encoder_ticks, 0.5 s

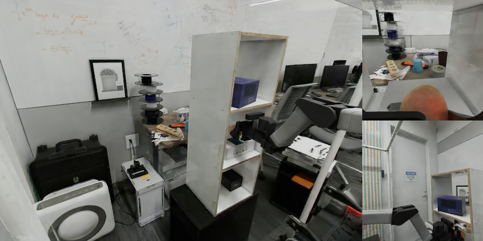R joints -14 187 125 60 -6 -1, 669 -154 -177, 99 -14 -6, -14 -99 1, 68. Camera 88 553 239, 79 -48 -38, -51 -86 3
1885,4181,3466,2727,1977,2038,68

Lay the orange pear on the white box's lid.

1889,4192,3469,2712,1988,2046,63
